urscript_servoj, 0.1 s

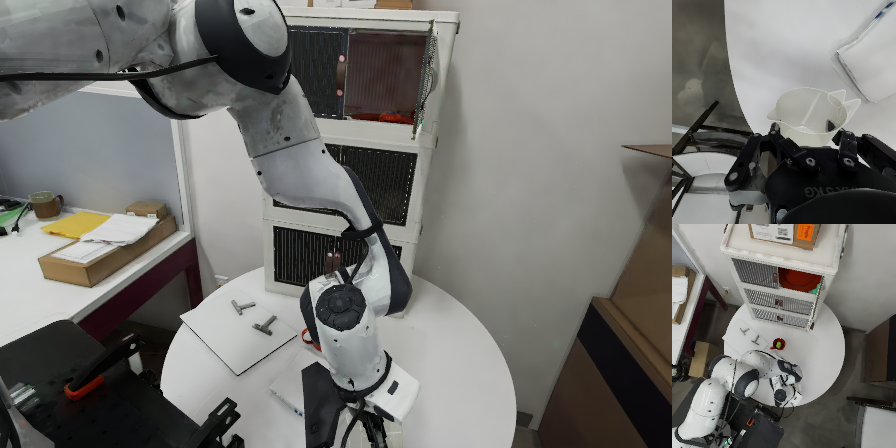R joints 6 68 -25 -111 134 164 -82, 417 -257 82, 23 -19 -95, 78 62 6, 73. Camera 18 -353 685, 80 43 -41, 50 -86 6
servoj([0.1125, 1.1879, -0.4309, -1.9400, 2.3449, 2.8558, -1.4389])
rq_move(40)

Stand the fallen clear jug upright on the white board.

servoj([0.0813, 1.0225, -0.3201, -2.0727, 2.1568, 2.7570, -1.3911])
rq_move(157)
